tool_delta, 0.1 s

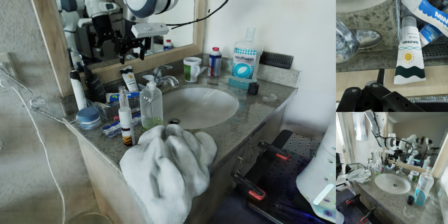R -150 229 807, -21 96 20, -75 -2 -66, 88. Camera 392, -1 50 86, 100 2 0

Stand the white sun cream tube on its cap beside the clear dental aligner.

R481502550502500506500
